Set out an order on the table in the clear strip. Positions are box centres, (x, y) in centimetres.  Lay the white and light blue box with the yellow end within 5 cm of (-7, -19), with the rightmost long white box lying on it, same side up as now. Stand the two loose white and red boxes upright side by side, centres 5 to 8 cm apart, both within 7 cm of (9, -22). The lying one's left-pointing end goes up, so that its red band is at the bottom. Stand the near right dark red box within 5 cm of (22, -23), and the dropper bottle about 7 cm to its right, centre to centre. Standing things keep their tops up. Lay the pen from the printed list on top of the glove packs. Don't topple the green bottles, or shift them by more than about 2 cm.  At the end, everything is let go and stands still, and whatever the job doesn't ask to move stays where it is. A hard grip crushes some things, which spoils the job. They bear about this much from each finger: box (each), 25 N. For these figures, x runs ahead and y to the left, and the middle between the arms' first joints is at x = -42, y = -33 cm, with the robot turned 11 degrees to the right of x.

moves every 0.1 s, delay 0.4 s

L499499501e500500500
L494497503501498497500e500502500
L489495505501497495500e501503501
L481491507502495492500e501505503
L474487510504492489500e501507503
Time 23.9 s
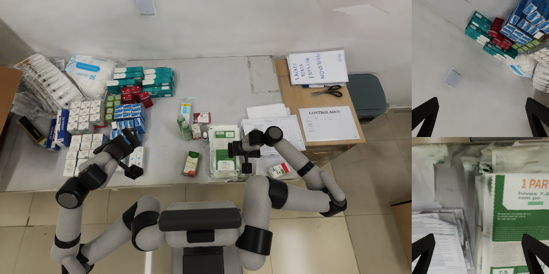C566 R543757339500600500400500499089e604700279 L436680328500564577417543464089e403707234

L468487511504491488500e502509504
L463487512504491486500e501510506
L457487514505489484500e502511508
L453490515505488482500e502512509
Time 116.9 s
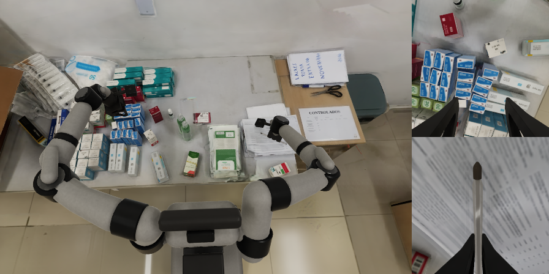C566 R590778370506600496547500588007e595683297 L417719377525596508531500405047e407652283

R502489500
R500500498
R500501497
R500501498
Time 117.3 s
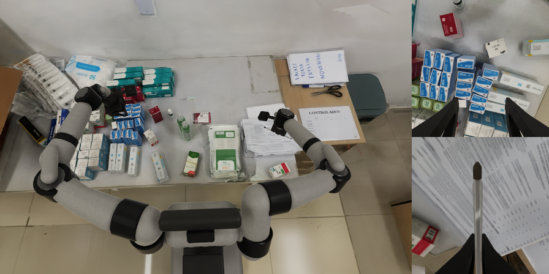C566 R590761370506600497547500588007e596674294 L417719377525596508531500405047e407652283

R500501498
hold
hold
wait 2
R498500500e500500500
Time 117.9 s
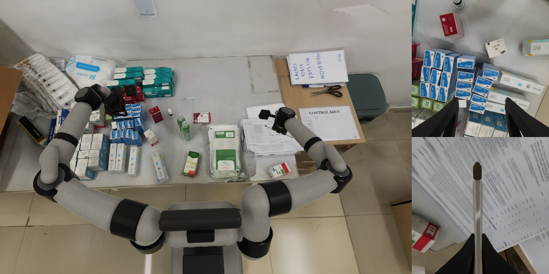C566 R591760370506600497547500588007e597672294 L417719377525596508531500405047e407652283

R493501501501500502500e499500502
R485502504502500503500e497499504
R478502508503500504500e495499506
R470500512504500505500e494499509
R466500511504501505500e492499510
R462501510504502506500e491498511
R459500509504503506500e490497512
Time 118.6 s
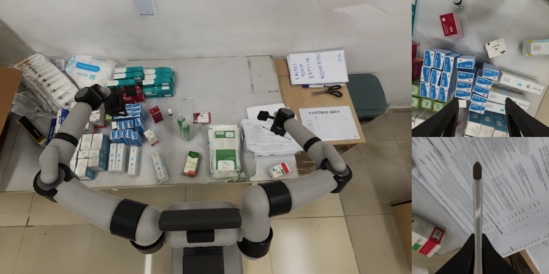C566 R585762369502600497548502587007e596672295 L417719377525596508531500405047e407652283

R457498509504503506500e488496513
R455497508503503505500e487495514
R456496505502503504500e485494515
R456495502502503503500e484493514
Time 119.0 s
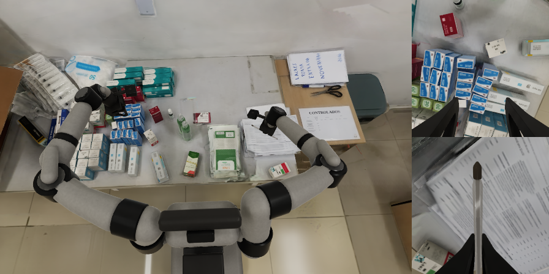C566 R572763371493600500551503586007e593671298 L417719377525596508531500405047e407652283

R458494500502504502500e483492514
R461493498501504500500e482491514
R465493496500504499500e481491514
R468493494499504497500e481490513
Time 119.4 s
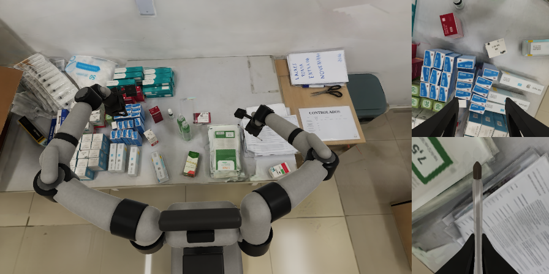C566 R555763370486599502556506583007e587670303 L417719377525596508531500405047e407652283

R472492492499504496500e480490512
R475492491499503495500e481489510
R480491491499502494500e481489509
R484491492499502494500e482489508
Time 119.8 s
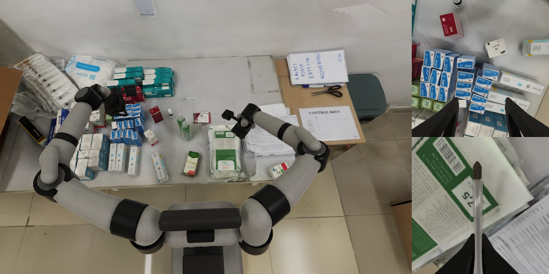C566 R540762366485599501562508578007e581666308 L417719377525596508531500405047e407652283

R486491491499502493500e482490507
R490492492499502493500e483491506
R492493493499501494500e485492505
R495493495500501494500e487492504
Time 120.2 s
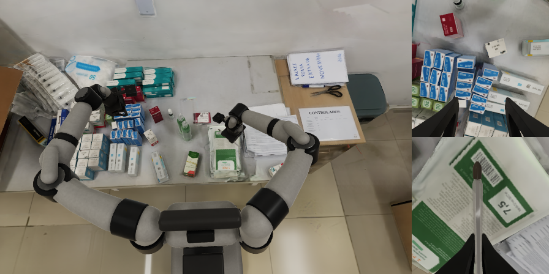C566 R531760360492600498566507575007e573662311 L417719377525596508531500405047e407652283

R496494497500501495500e489494503
R497495498500500496500e492496502
R499496500e495497501
R500498501e497499501
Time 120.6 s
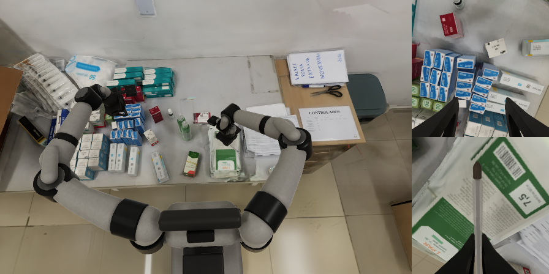C566 R527758355500600495569503572007e567659313 L417719377525596508531500405047e407652283

R500499502
R499499503
R499499503
R499499502
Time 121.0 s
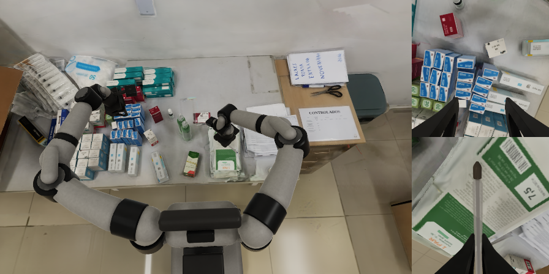C566 R527756353505600494570501572007e565657313 L417719377525596508531500405047e407652283

R500499502
R499499502
R499499502
hold
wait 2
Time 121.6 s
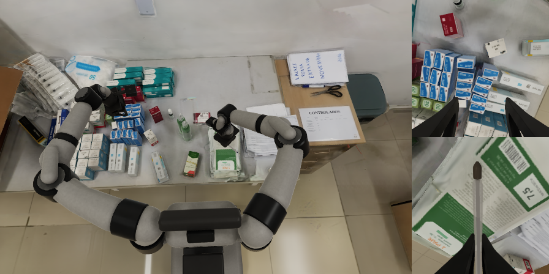C566 R527756354505600495570500572007e565657313 L417719377525596508531500405047e407652283

R500509500
R501517500
R500520499e489503505
R500518499e486499505
R497511502
R494507503
R497508500
R497508499e489497502
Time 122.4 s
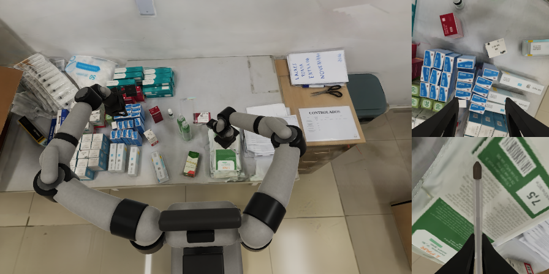C566 R529763353508600494569499572007e562659315 L417719377525596508531500405047e407652283

R497507500e487495502
R496504501
R495503503
R497505500
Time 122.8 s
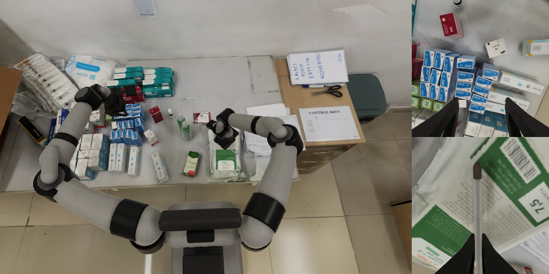C566 R528766354506600495570499572007e560659315 L417719377525596508531500405047e407652283

R497504500
R497504499e494498501
R497502499e494498501
R498500499
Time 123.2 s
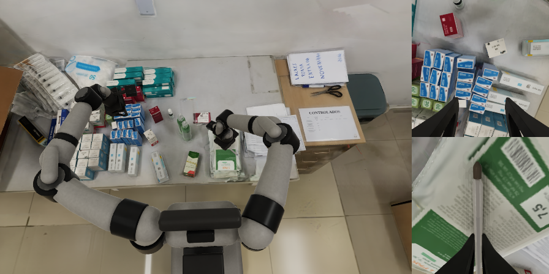C566 R528767354507600495569499572007e557658316 L417719377525596508531500405047e407652283

R497500500
R497501500
R498500500
R498500500
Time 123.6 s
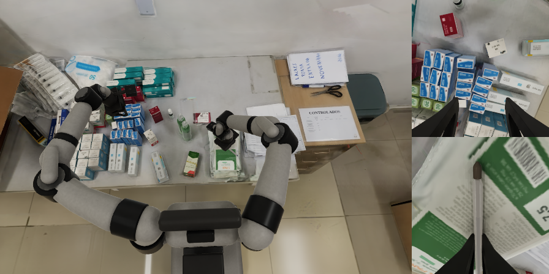C566 R528768354507600495569499572007e556658316 L417719377525596508531500405047e407652283

hold
hold
hold
R500500500500501499516
R500500500500500499516
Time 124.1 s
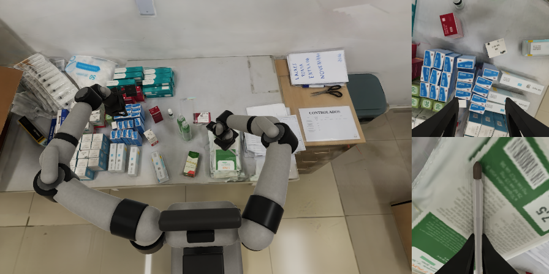C566 R528768354506600495569499572007e556658316 L417719377525596508531500405047e407652283

R501500501500500499510
hold
hold
hold
R500496500
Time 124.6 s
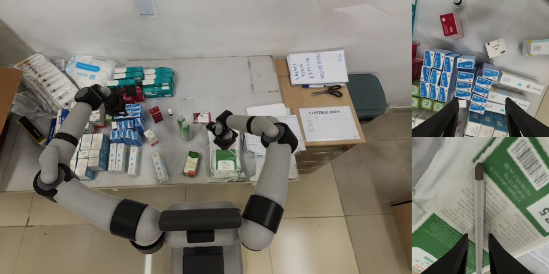C566 R527768354506600494570500572021e556658316 L417719377525596508531500405047e407652283

R500492500
R500480500500500500524
R499470500500500500524
R500462500500500500540e495470487
R501459500500500500529e494469485
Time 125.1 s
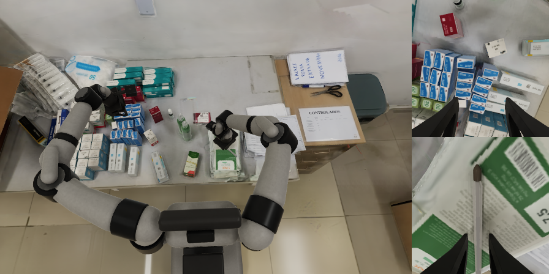C566 R527767354506600495570499572021e556656315 L417719377525596508531500405047e407652283

R503474499500500499515
R502492497
R502501495
R501501495
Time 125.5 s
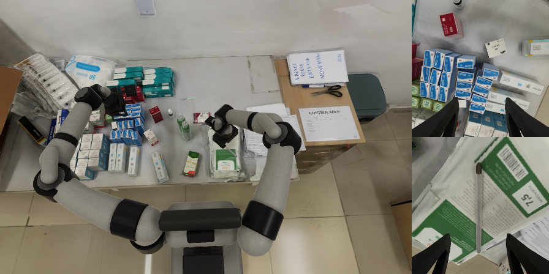C566 R526755355505600496569499572063e555650313 L417719377525596508531500405047e407652283

R501501495
R501501497
R501501498
hold
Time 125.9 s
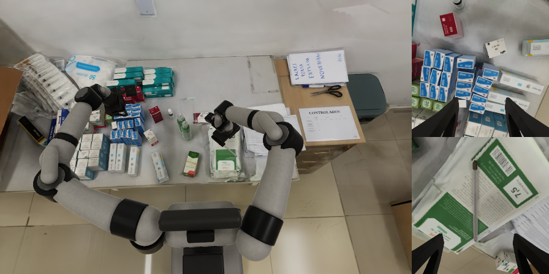C566 R526750356506600497569498572071e555646310 L417719377525596508531500405047e407652283

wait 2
R502501500e501500500
R506502501501499499500e502500499
R513504503502498498500e505501498
R519505507504496498500e508501497
R524506508504495497500e510501496
R527507509505494497500e512501496
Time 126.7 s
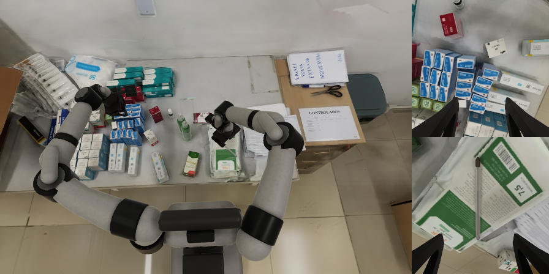C566 R527751354506600495570499572071e556646310 L417719377525596508531500405047e407652283

R529508509505493497500e513501494
R533509507505491497500e515501493
R535509506505490497500e517502492
R535510504505489496500e518502491
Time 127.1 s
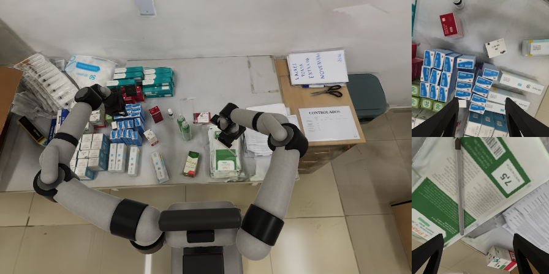C566 R535753356510599499566494575071e558646309 L417719377525596508531500405047e407652283

R535510503504488496500e518503490
R534510499503487497500e518502489
R535510497502486497500e519502487
R533510494501485497500e519502486
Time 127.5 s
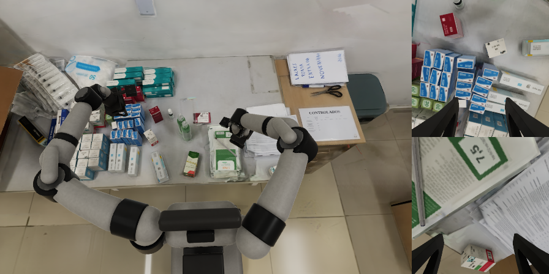C566 R548756359515599506555486582071e565647306 L417719377525596508531500405047e407652283

R529511491501484497500e518503486
R527511487499484497500e518503485
R524511484498484497500e517503485
R522511482497484497500e516502484
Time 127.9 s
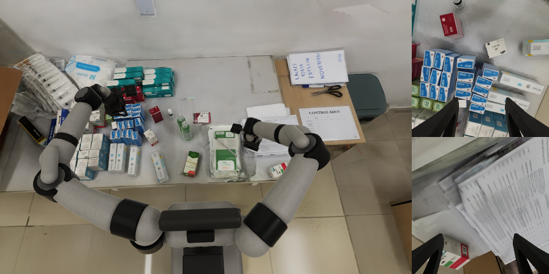C566 R563761358519597513537481591071e572648302 L417719377525596508531500405047e407652283

R519511479496484498500e515502483
R517511477496484498500e514502483
R515510477496484498500e513502483
R512510476495485498500e512502484
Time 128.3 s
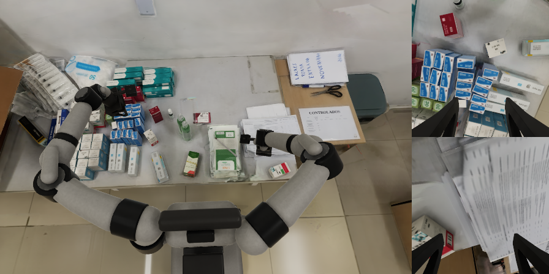C566 R576766351522596515511482598071e580649296 L417719377525596508531500405047e407652283

R510509477495486498500e510501485
R508508477495487499500e509501486
R506507479495488499500e508501487
R505505481496489499500e506501488
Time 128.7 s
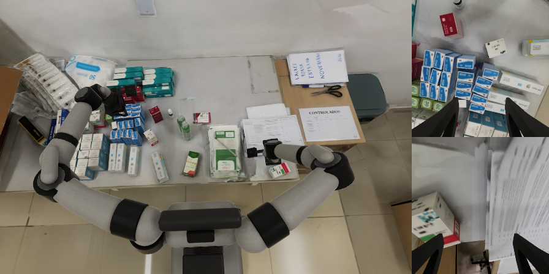C566 R583770342523596513489489599071e586650289 L417719377525596508531500405047e407652283

R503505484497491499500e505501490
R502504487497493499500e504501492
R501502492498494500500e503500494
R500502494499496500500e501500496
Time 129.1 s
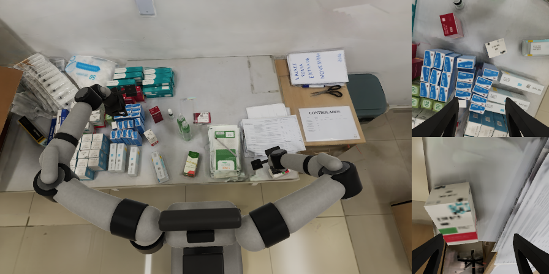C566 R586773333524597510473497596071e589650284 L417719377525596508531500405047e407652283

R499501498e501500498
R498500502
R499500502
R500499502
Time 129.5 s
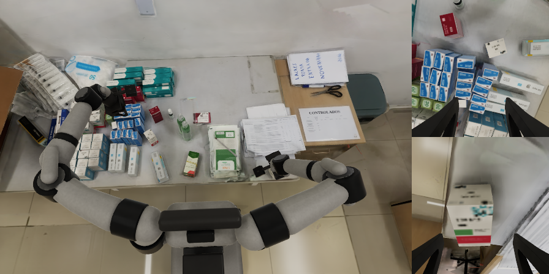C566 R588774329525597509468500595071e591651282 L417719377525596508531500405047e407652283

R500499503
R499499503
R500499502
R500499502
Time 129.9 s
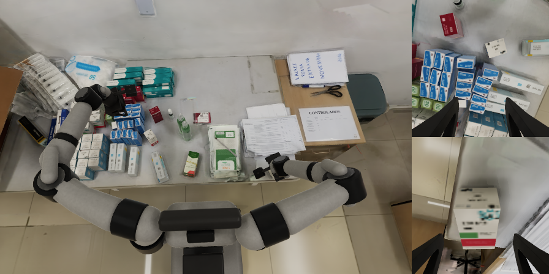C566 R587775328524597508467501594071e591651282 L417719377525596508531500405047e407652283

hold
R500505500
R500510499500499501500
R501521499
R503529501e508526510
R501529500e509527508
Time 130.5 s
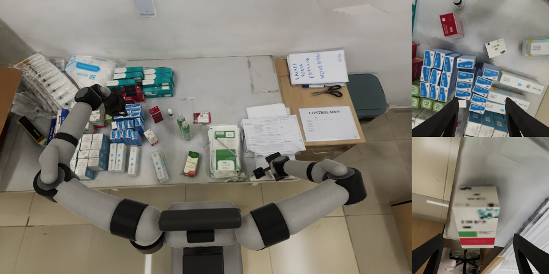C566 R587775328524597508466501594071e591652282 L417719377525596508531500405047e407652283

R505526493
R507515493499501499495
R503505499500500499495
R499499504501500500494
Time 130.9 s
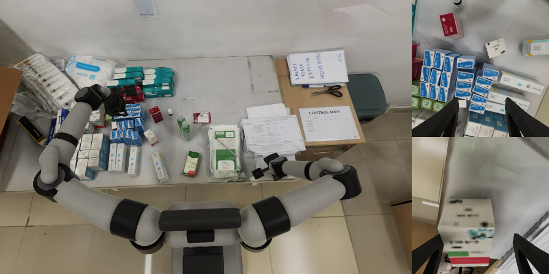C566 R586784330522597510463498593071e593658286 L417719377525596508531500405047e407652283

R499499503501500500494
R500499503501500500494
R501499502501500500494
R500500502501500500494
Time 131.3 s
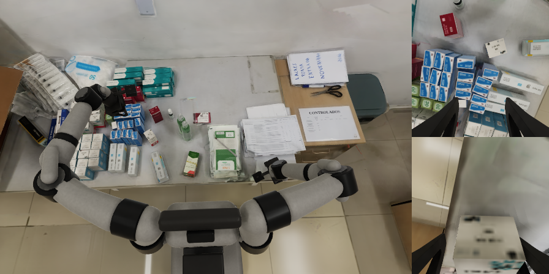C566 R588788327523597507465501594066e593662287 L417719377525596508531500405047e407652283

R500500501500500500494
R500500501500500500494
R500500501500500500494
R500500500500500500494
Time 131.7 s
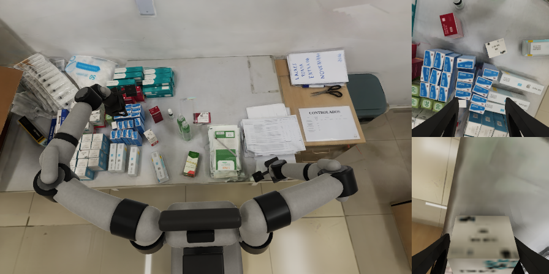C566 R588788327523597508465501594056e593662287 L417719377525596508531500405047e407652283

R500500500500500500494
R500500500500500500494
R500500500500500500495
R500500500500500500495
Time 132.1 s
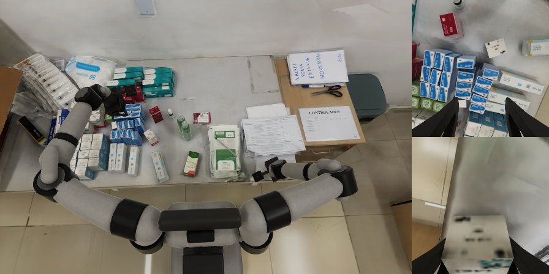C566 R588788327523597508465501594046e593662287 L417719377525596508531500405047e407652283

R500500500500500500495
R500493500500500500507
R500487500
R500471500e506483473
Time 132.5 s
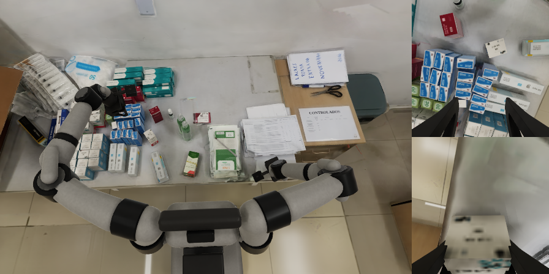C566 R588788327523597508465501594044e593661287 L417719377525596508531500405047e407652283

R502461495e507478461
R503453497
R503450501
R501450500
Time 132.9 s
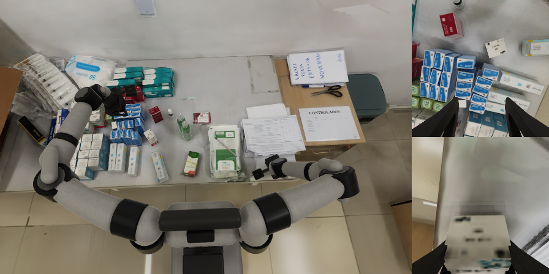C566 R588784329524597509465500593044e594659284 L417719377525596508531500405047e407652283

R501451497
R501451498e499493451
R501451499e499498453
R501472497
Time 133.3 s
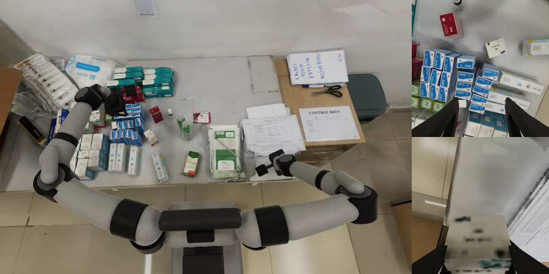C566 R589763329524597509465500594044e595649266 L417719377525596508531500405047e407652283

R501493496
R499502497
R498502497
R498502497
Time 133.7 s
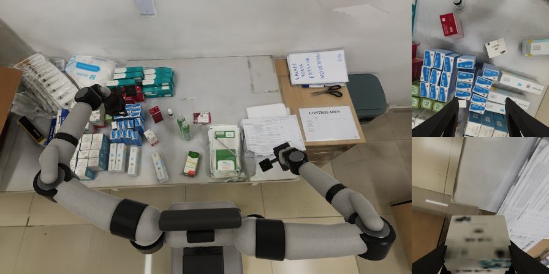C566 R589746329524597509465500594044e595646252 L417719377525596508531500405047e407652283

R498501498
R500501498
R500501498
hold
hold
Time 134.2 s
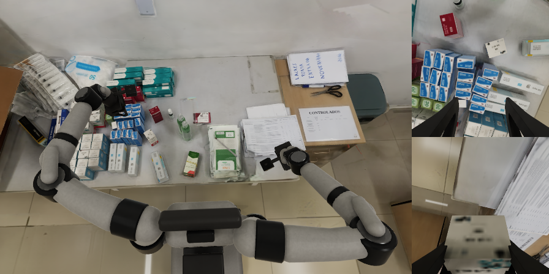C566 R589745329524597509465499594044e595646250 L417719377525596508531500405047e407652283

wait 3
R496500504e500500505
R485500516502500503500e502499516
R467501532504500506500e503499533
R446501547506499510500e503502549
R424507550505499514500e501509562
R404512547504500519500e498518570
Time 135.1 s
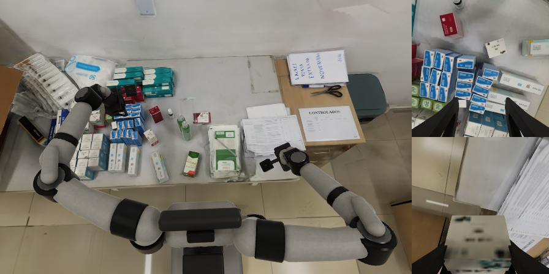C566 R587746329522597508465500594044e595646254 L417719377525596508531500405047e407652283

R386514540502500522500e493529574
R373513528498502525500e488540574
R366508514495504528500e482550570
R369501501492505529500e477557561
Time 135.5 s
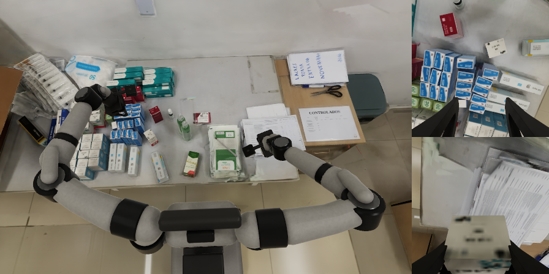C566 R559746349504599517467486593044e594651275 L417719377525596508531500405047e407652283

R379492489489506527500e473560550
R393483484487507525500e471558539
R410476481487506523500e471553529
R431475482488505519500e474545519
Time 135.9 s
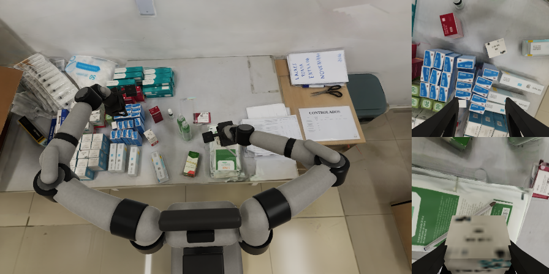C566 R507748356468594512480481596044e587667300 L417719377525596508531500405047e407652283

R453479485490503514500e479534512
R473486491493502508500e487520507
R489494496497501503500e493508503
R497497500
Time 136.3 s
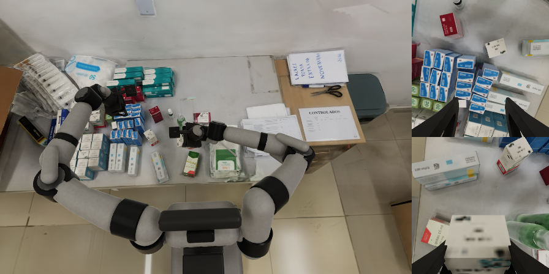C566 R471739348440580501493494600044e577686313 L417719377525596508531500405047e407652283

R500498502
R500498502
R500498502
R500498502
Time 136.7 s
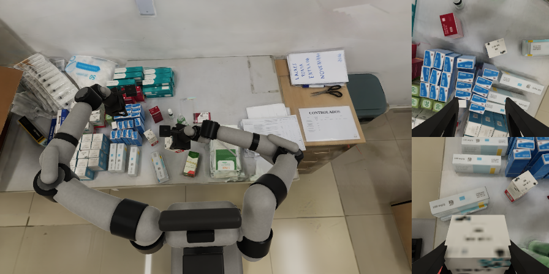C566 R464736346435576496494499600044e573693315 L417719377525596508531500405047e407652283

hold
hold
hold
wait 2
R497503503500507504500
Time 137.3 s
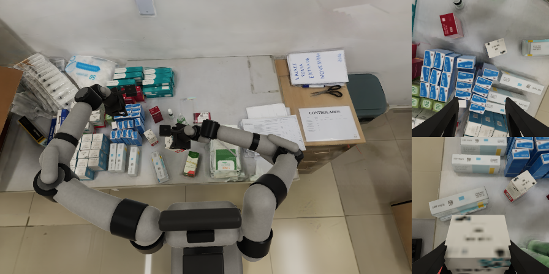C566 R464736346435576497494499600044e573695315 L417719377525596508531500405047e407652283

R494507506500514509500
R492512503499516510500
R492514502499516510500
R491511504501517510500
R492512504502516511500
R491512505503516511500
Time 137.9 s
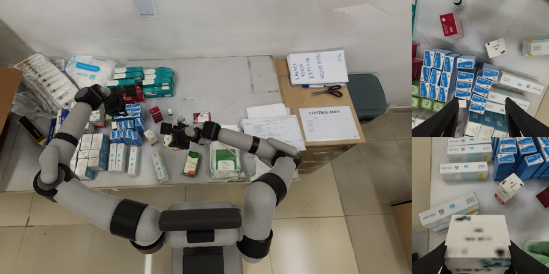C566 R463738349429570509511499599044e573703312 L417719377525596508531500405047e407652283

R492512508504517510500
R490514511504517510500
R489517514505516509500
R488520520505516508500e472538475
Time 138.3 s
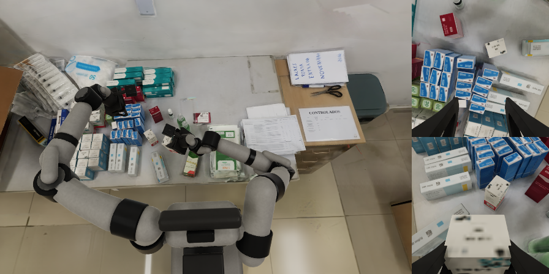C566 R461743352425560529536500593044e571718305 L417719377525596508531500405047e407652283

R486518524506515509500e465538474
R488510516504509508500
R489509518504507506500
R488508528506509506500e469517489
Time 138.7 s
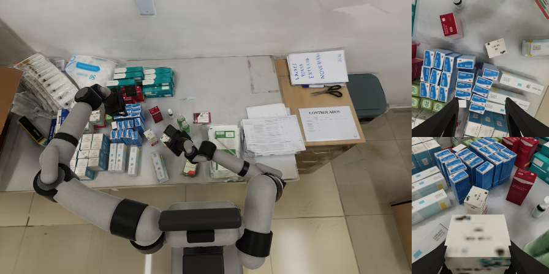C566 R457750359429548551557498582044e564731298 L417719377525596508531500405047e407652283

R486513531506511506500e460519486
R484518525505509506500
R485519524506507506500
R489517525506507505500e464508491
